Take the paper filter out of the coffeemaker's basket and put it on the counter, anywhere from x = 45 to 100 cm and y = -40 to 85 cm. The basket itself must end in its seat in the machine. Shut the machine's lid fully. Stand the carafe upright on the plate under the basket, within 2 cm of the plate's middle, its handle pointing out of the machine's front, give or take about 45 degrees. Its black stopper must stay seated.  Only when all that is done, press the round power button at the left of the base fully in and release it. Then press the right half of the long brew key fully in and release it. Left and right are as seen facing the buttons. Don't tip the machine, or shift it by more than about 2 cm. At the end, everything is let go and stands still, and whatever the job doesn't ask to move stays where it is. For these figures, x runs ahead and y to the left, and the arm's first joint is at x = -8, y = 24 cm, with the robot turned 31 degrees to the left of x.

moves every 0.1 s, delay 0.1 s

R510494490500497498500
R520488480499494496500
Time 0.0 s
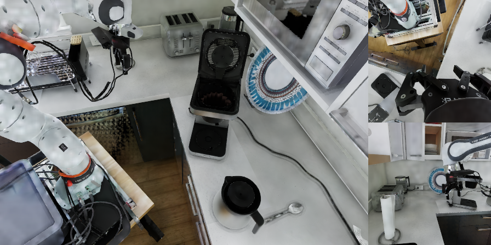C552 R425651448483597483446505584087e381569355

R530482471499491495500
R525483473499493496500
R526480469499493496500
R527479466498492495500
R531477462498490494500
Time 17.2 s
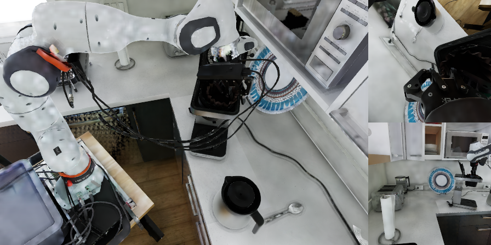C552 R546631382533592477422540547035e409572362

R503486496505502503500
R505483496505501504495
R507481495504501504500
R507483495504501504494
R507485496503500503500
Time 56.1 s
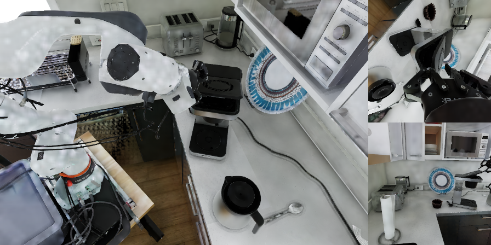C552 R517614380553566553528427563040e363572348

R488523487509497506500
R489514493506497505500
R489509495504497504500
R489508496504497504500
R488508495503497504500
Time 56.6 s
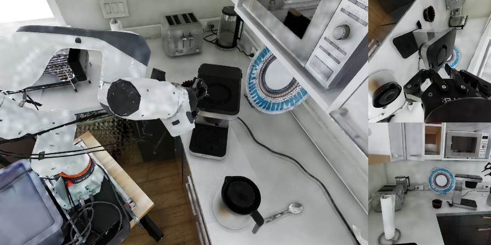C552 R516620372551563559531423556040e364572345

R488508495503497504500
R489508495503497504500
R489509497502497504500
R489510497502497504500
R490510498502497504500
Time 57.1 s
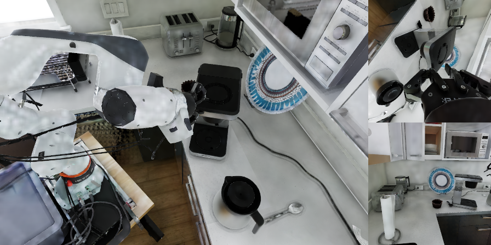C552 R515620367551562560530422554040e363572344

R490510497502497505500
R490510500501497505500
R491510503501497505500
R492509505501497504500
R492510506501497504500
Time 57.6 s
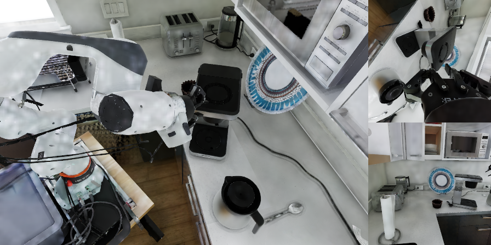C552 R514620365551561560531421554040e362572344

R492510506501497504500
R492510506501497505500
R494509505500498504500
R496508503500499503500
R498506503
R499504503
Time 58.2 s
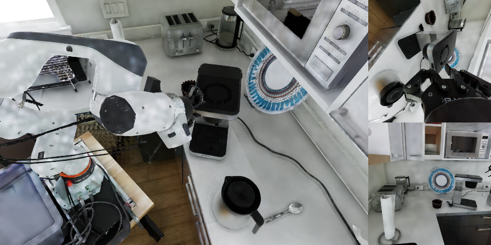C552 R512621366548562562531422555040e362572344

R500502502
hold
hold
hold
hold
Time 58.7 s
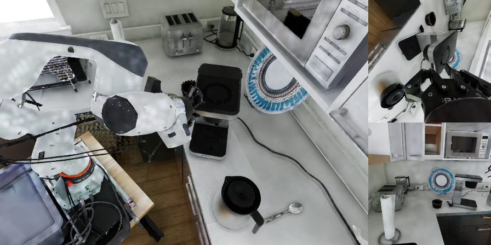C552 R512622366547563562532422554040e362572344

hold
hold
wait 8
R501508488497497497500
R502517476494493495500
R503525466491490493500
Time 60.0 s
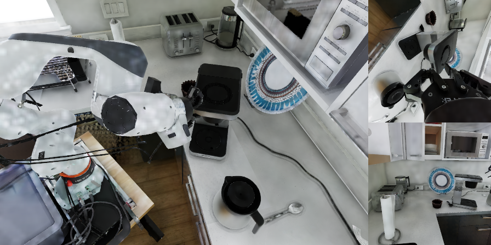C552 R512622366548563561532423554040e362572343

R504531461490488492500
R503533461489487491500
R503533462489487491500
R503532463489486491500
R503531463489486491500
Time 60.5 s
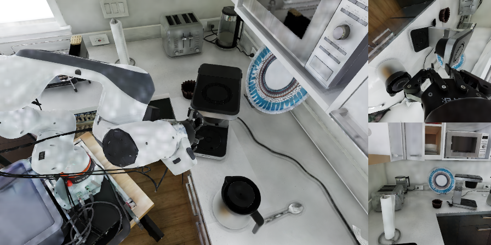C552 R514633350548565558517428567040e367571341

R503530463489486491500
R504528462489486491500
R505527461489486491500
R506527461489485491500
R506527461489485491500
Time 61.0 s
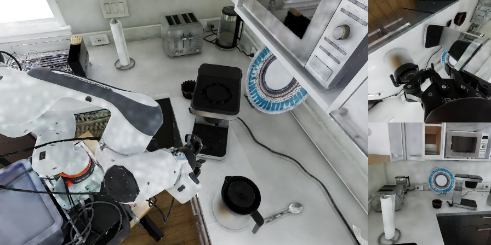C552 R514644335548568556500436577040e374570340

R507527461489485491500
R508527462490486491500
R509526462490486490500
R510526462491486490500
R510526461491486490500
